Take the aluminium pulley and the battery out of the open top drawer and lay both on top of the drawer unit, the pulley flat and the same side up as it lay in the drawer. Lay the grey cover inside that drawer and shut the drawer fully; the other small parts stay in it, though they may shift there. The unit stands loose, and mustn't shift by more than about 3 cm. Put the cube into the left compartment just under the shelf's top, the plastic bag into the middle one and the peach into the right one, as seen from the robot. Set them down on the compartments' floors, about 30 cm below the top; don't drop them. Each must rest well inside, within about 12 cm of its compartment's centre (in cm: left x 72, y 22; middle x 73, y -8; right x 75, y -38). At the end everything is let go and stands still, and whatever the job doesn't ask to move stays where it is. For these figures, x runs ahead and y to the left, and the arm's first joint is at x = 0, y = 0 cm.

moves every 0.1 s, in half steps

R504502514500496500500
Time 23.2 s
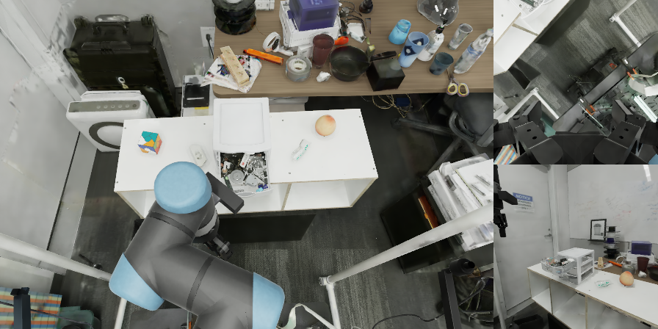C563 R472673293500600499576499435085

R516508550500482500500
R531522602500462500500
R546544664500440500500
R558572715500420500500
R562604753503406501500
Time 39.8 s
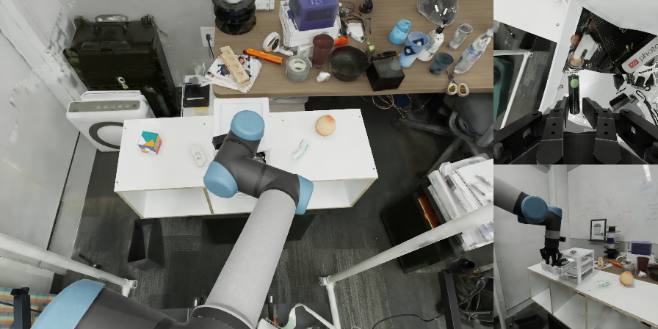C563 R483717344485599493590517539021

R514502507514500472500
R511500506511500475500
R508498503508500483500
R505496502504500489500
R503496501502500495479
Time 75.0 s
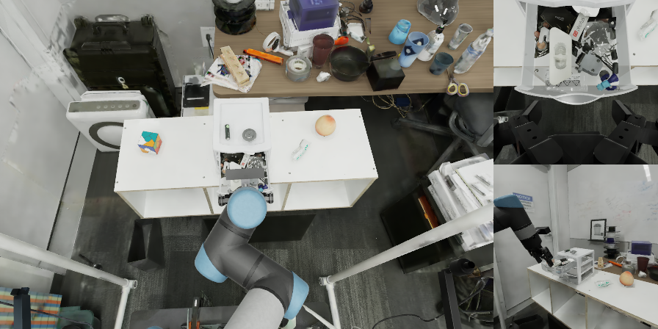C563 R493709332497590543600500506085

R501548487516500501500
R498542501513500501500
R497538512510500502500
R496526526507500501500
R496518535
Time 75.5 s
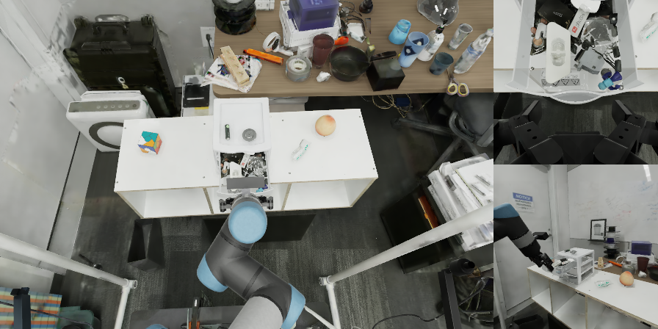C563 R493714332497587550600500506085

R494510540
R494506545
R495502546
R496502548
R495500551
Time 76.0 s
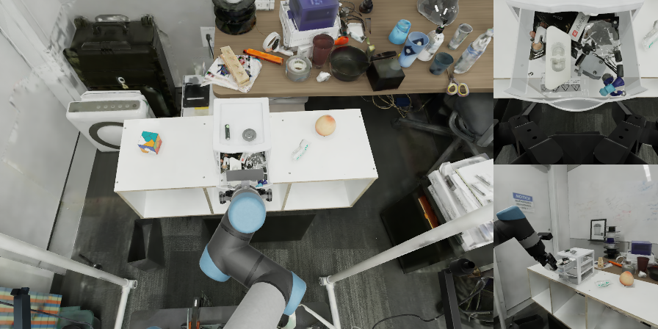C563 R493715339497586550600500506085

R495500551
R495500551
R495500551
R494500549
R494502549
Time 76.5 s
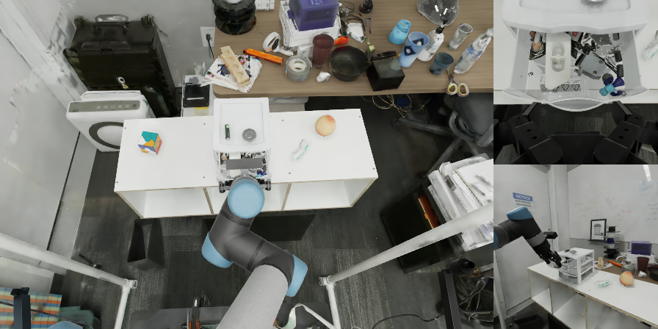C563 R492714346497586550600500506085

R494502549
R496502550
R496500550
R495500551
R495500551
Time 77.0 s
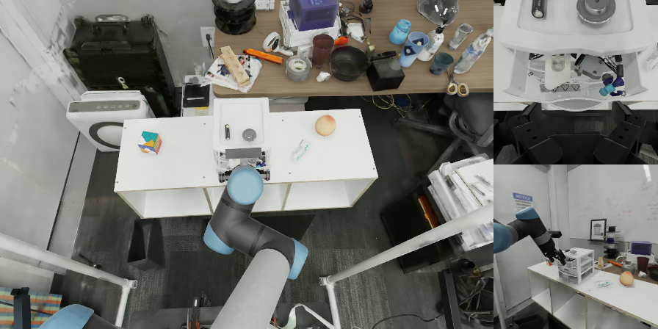C563 R492714353497586550600500506085

R494502549
R494502549
R494502549
R494502549
R494502549
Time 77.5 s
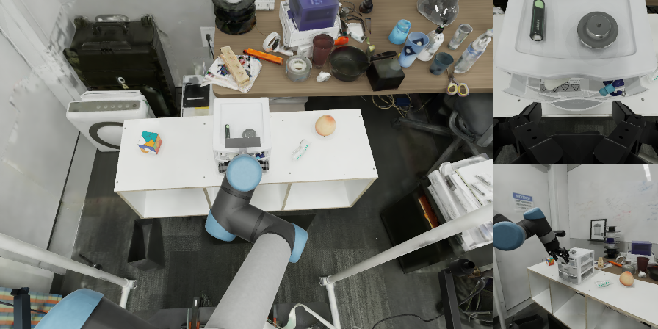C563 R491713361497586551600500506085

R494502545
R494504540
R495504533
R496504524
R497504517
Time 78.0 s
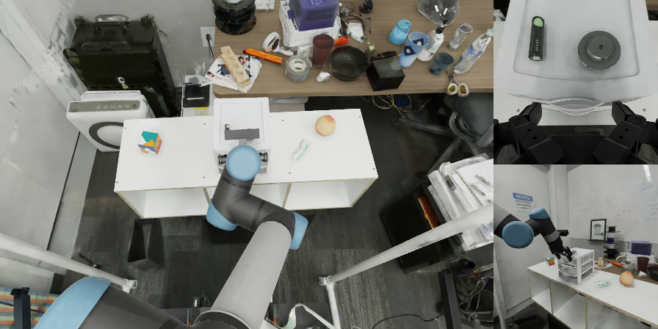C563 R491713366497586551600500506085

R498506510
R498504496
R500502485
R499502483
R499500478
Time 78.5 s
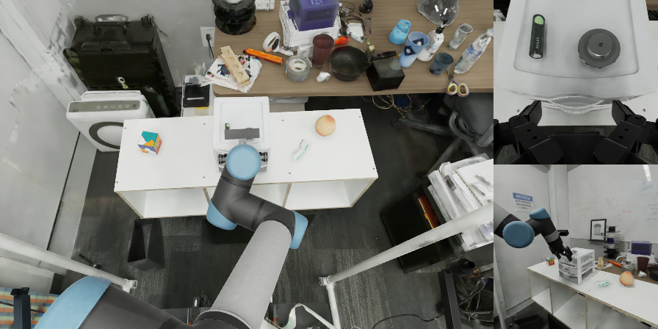C563 R491713366497586551600500506085

R500500476
R500500476
R498496472
R499490470
R499484470
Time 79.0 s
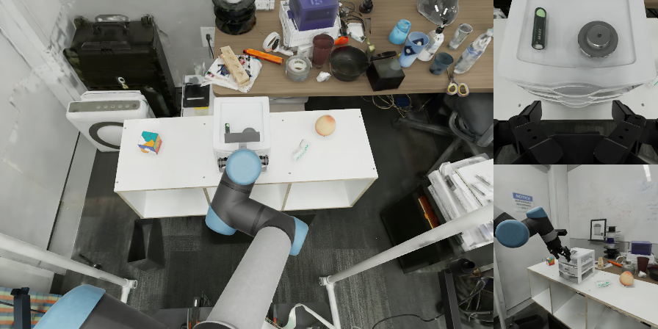C563 R491712363497586550600500506085

R500480467
R501478469
R501476469
R500482476
R499488483
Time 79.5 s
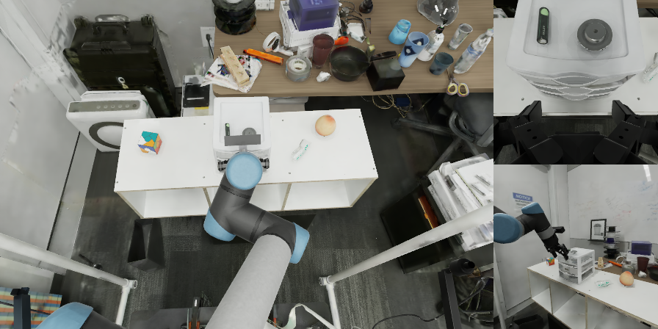C563 R491708359497586550600500506085

R497496488
R497500493
R498502495
R499504498
hold
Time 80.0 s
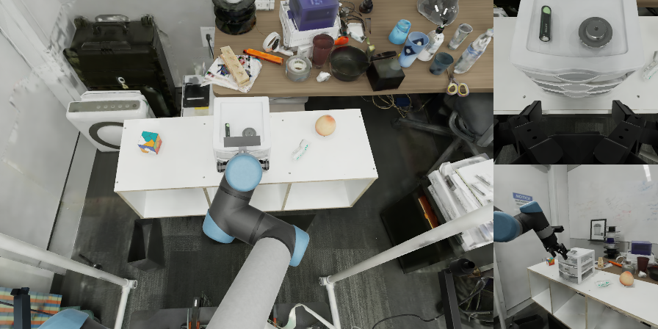C563 R491708357497586550600500506085

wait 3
R479508503
R426526505502504499500
R358548501505510498500
R299564492508514499500
R273568480513516499500
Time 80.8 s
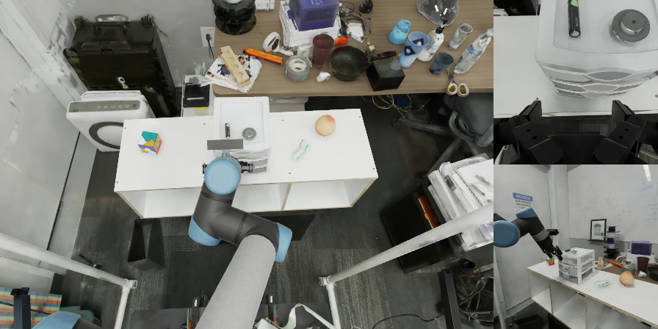C563 R477712358499586552600499503085

R297556474513516501500
R352538475510512502500
R408522480507508501500
R450512487
R477506493
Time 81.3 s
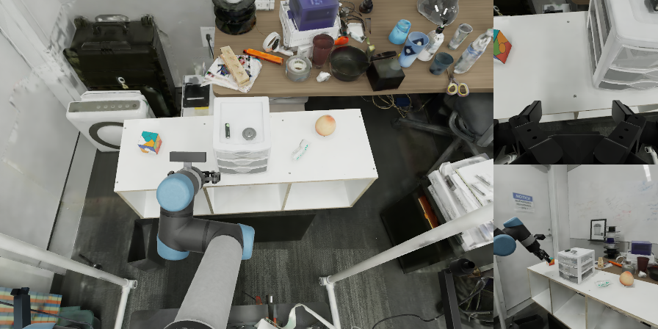C563 R456718355502583556600500497085

R489504496
R495502498
hold
hold
hold
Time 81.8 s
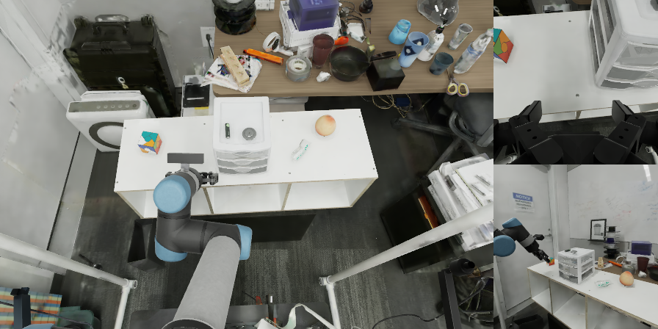C563 R455718354502583556600500497085

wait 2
R487502519
R445510567504506498500
R379524625507512497500
R298542671515520495500
R319538648514516496500
R266552648519518498500
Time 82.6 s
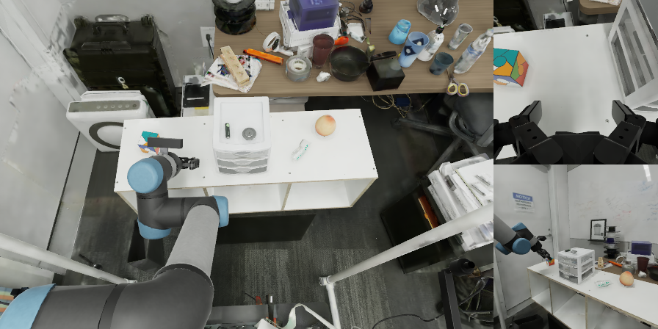C563 R438722371507581559600498491085

R318542602515514500500
R295550591518514501500
R318546567518512501500
R360536546514508502500
R408522529510506502500
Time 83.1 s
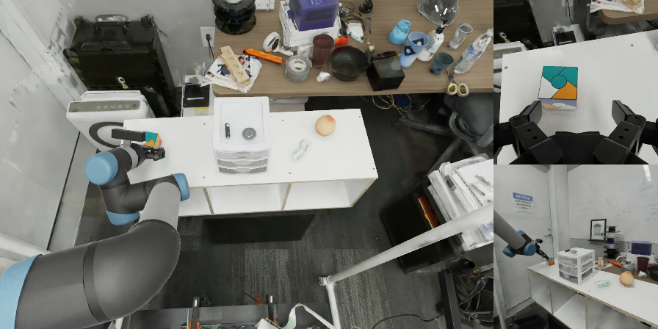C563 R410730384511576564599499484085

R448512515505504502500
R475504507
R489500505
R495500502
hold
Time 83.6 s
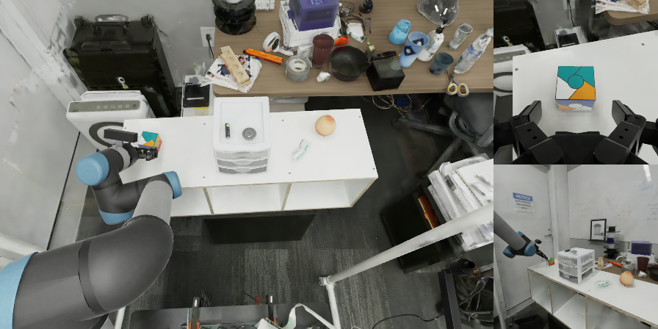C563 R405731385512575566598500483085

hold
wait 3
R503506507
R504514514
R505522520
R505526526
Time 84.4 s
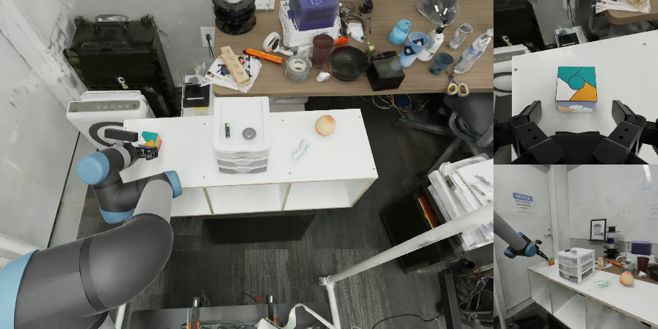C563 R405732387512575565598500482085

R504528529502502499494
R505528531502502499494
R506530532502502499493
R508530532
R508530532
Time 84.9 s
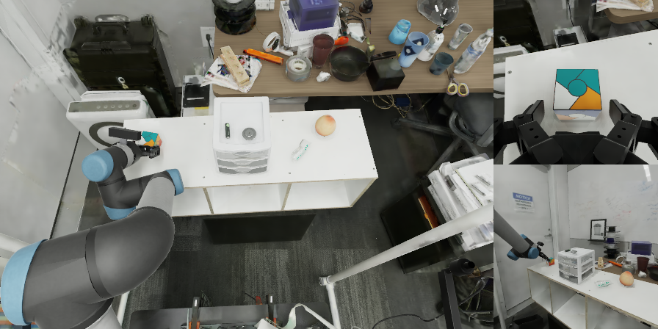C563 R406737391512574566598500482078

R508530532
R507530530
R507530530
R507528525
R506524524
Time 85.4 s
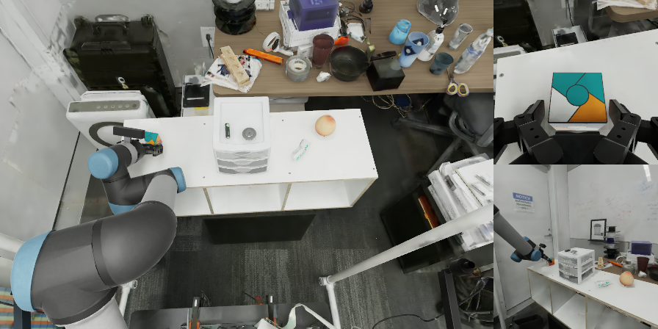C563 R407741395513574566598499482078

R506518517
R504514514
R502508510
R503504507
R502502505500500500460
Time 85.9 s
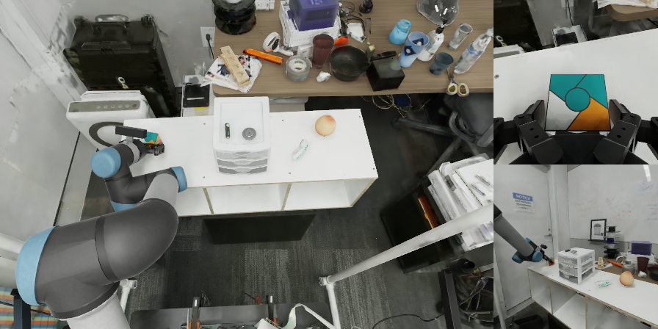C563 R407743397513574566598499482078

R502500505500500500460
R502500504500500500460
hold
R501500502500500500460
R502500499500500500460
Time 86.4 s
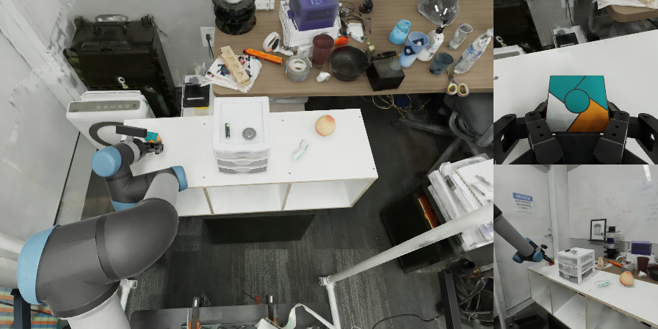C563 R407743397513574566598500482056

R499494494500500500460
R498488486500500500460
R497480479
R495474474
R494468472
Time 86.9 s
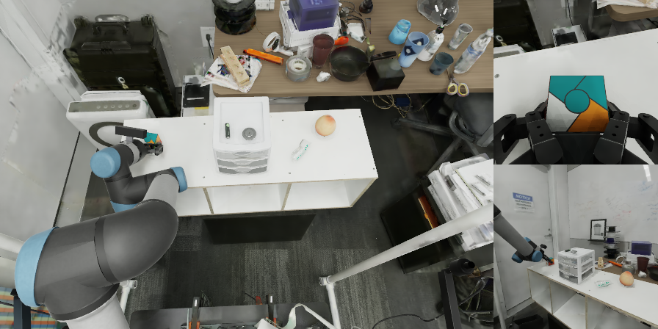C563 R407742396513575565598499482056

R493466470
R493464470
R493464470
R491464471
R491462471
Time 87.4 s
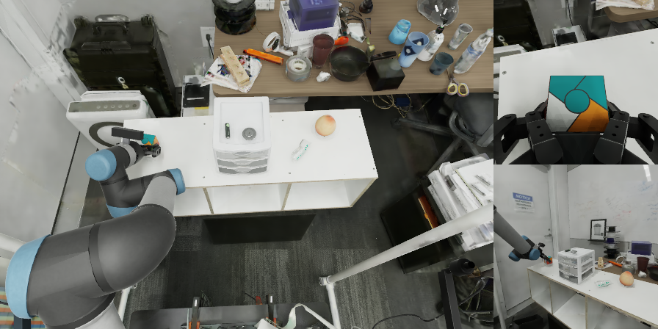C563 R407738392513575565598499482056

R494470476
R494476483
R495482489
R497488493
R498490495
